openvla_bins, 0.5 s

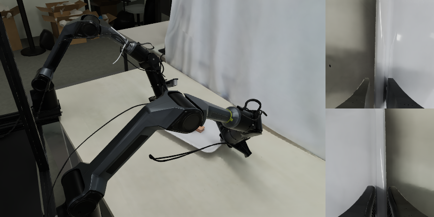R 222 112 962, -11 32 94, 62 76 -19, 9. L 27 14 1109, 36 92 16, 65 -12 -75, 9. Camera 656, 0 -84 -55

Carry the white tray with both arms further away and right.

136 138 134 129 129 128 0 136 138 134 129 128 128 0
